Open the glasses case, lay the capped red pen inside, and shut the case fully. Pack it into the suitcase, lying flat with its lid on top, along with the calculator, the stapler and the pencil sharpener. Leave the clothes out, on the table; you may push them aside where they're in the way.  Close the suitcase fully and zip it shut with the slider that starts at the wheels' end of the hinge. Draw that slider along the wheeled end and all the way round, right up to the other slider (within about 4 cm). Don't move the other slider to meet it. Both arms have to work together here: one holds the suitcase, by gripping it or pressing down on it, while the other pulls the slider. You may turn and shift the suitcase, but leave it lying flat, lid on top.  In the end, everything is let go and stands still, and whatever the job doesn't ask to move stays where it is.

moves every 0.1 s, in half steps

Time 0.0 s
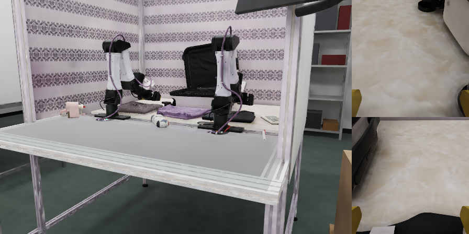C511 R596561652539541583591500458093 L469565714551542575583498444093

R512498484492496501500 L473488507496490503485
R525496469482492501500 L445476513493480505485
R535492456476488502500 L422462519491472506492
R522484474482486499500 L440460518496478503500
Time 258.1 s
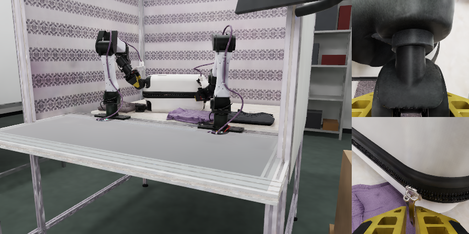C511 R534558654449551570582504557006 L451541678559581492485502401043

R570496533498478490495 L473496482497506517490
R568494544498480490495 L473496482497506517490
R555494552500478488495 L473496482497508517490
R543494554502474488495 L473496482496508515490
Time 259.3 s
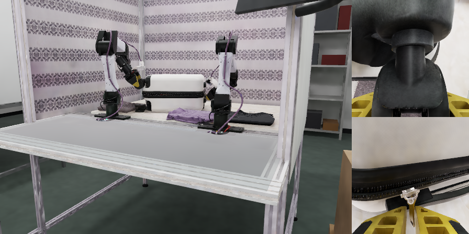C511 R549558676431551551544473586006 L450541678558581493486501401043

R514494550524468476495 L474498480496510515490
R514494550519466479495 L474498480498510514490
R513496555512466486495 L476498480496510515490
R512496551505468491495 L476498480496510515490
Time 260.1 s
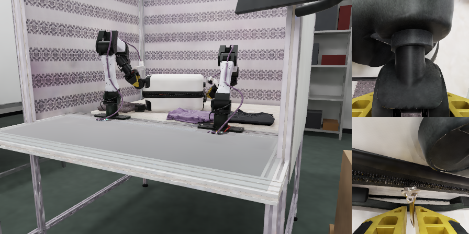C511 R551558695423551538516457589005 L450541678558581493487500401043

R517500566496504499496 L478498477498512512490
R500500500500500500496 L478498477498512512490
R500500500 L478498477498512512490
R497502468494502501496 L478500477498512512490
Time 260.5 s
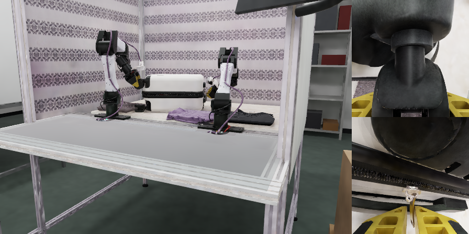C511 R552558699422548541514450585005 L450541679557582493486501401043

R498502478488502500496 L480498477496510513490
R498502476486502500496 L480498477496510513490
R498502476484502501496 L480498477496510513490
R498502476484502501496 L480498477496508513490
R499504484482504501496 L480498477496508513490
R501504492480504499496 L480498477496510513490
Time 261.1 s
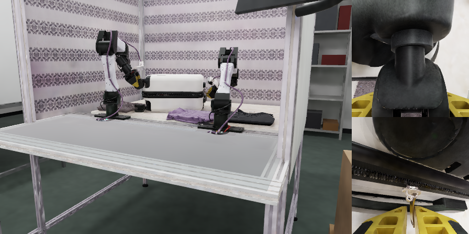C511 R552558699422547541514449585005 L450541679557582493486501401043

R503504504476506500496 L480498477496508513490
R503506516474508502496 L480498477496508513490
R503508528477516510496 L480498477496508513490
R505508540482524513496 L480498477496508513490
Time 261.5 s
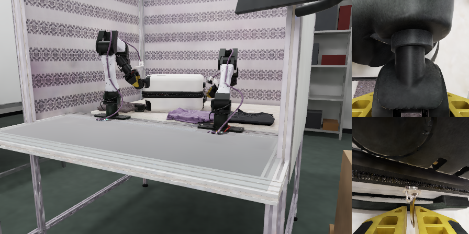C511 R552558701423550539517457589005 L450541679557582493486502401043

R506508550488528516496 L480498477496508513490
R506510560497530519496 L480498477496508513490
R506510564501524516496 L480498477496508511490
R506510564500520512496 L480498477496508511490
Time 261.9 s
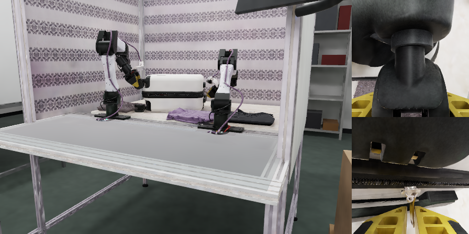C511 R553558707424546547530460587005 L450541679557582493486502401043

R506512564499514508496 L480498477496508513490
R507512566501510506496 L480498477496508513490
R507514566503508504496 L480498477496508511490
R506516560505506505496 L480498477496508511490
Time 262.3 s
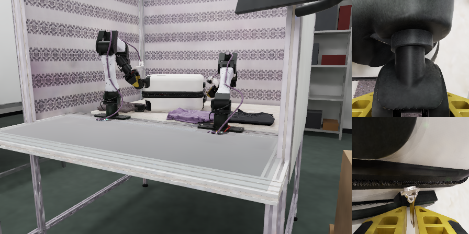C511 R554558714425543551533458584005 L450541679557582493486502401043

R504516558509504507496 L480498477496508513490
R504516558513502508496 L480498477496508513490
R502518559518502511496 L480498477496508511490
R499518557521502515496 L480498477496508511490
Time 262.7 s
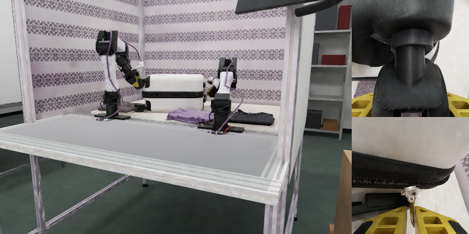C511 R554558722424536554534450580005 L450541679557582493486502401043

R495520556519502519496 L480498477496508513490
R491520556518504521496 L482498475496508513490
R484522551514504524496 L482498475496508511490
R479524544510506523496 L482498477494508511490
